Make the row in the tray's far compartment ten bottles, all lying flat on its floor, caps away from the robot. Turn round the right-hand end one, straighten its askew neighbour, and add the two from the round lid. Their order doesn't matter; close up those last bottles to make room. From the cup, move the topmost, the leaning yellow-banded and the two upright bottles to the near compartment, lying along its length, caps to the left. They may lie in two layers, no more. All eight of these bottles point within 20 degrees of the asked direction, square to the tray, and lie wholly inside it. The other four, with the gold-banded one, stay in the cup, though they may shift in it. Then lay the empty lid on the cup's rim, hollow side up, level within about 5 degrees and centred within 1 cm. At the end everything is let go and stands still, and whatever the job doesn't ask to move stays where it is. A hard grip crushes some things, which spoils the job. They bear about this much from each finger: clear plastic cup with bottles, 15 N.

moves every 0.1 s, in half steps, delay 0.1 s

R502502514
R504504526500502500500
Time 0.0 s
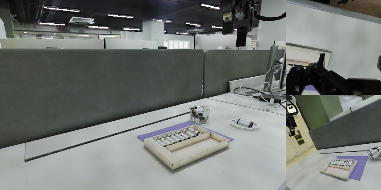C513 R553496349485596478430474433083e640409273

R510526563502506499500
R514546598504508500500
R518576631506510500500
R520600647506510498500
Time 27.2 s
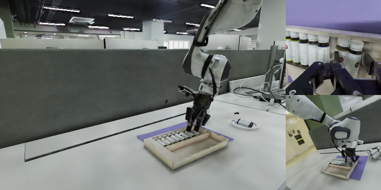C513 R552585422461590481578543545040e581446346

R480492482495498504500
R482494481
R484492483
R487492484
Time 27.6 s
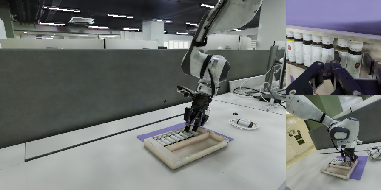C513 R550585421461590480578544545040e581446346

R489492483
R490492485
R490492485
R491492484
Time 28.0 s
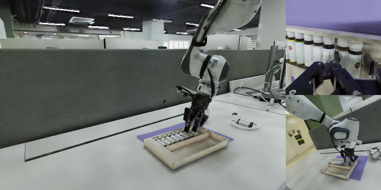C513 R549585421460590480577544545040e581446346

R492492486
R495492487
R496492489
R499492492
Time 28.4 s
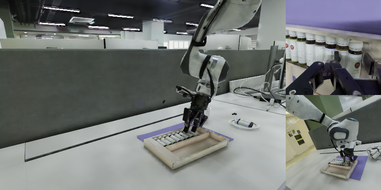C513 R548585420460589479577545545040e580446346

R500492494
R500492496
R501494497
R501494497
R503496497
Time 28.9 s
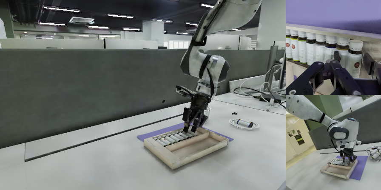C513 R548585419460589478577546545040e581446346

R503496497
hold
hold
hold
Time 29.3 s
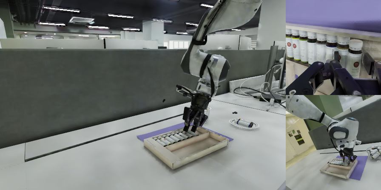C513 R548584419459589478577546544040e581445346

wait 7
R503498501
R507492501
R517474504
R524456506502498499500
R546438514512476502500
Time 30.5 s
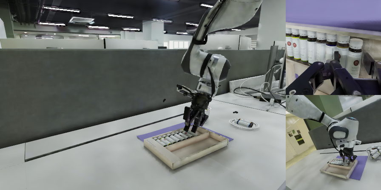C513 R549583419460589478577546544040e581444345

R565426521523456504500
R594428529540418508460
R613436534551388510460
R630452538558366509464
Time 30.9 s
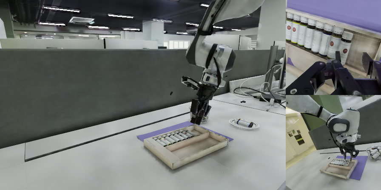C513 R558574422464591480563540567032e585439343

R639464545560354510474
R640474549559352507483
R602486539545390504492
R600488540545386504500
